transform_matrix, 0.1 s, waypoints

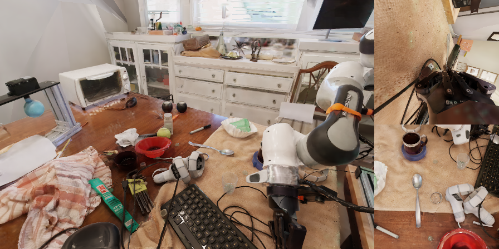R 287 260 24, -31 77 -56, -33 46 82, 5. Camera 381 537 512, 45 -73 -52, -85 -52 -1
matrix: -0.890 -0.332 -0.314 0.287 -0.443 0.461 0.769 0.260 -0.111 0.823 -0.557 0.024; gripper: 0.005

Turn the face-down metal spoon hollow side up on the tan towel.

matrix: -0.891 -0.333 -0.309 0.287 -0.439 0.456 0.775 0.262 -0.117 0.826 -0.552 0.023; gripper: 0.000
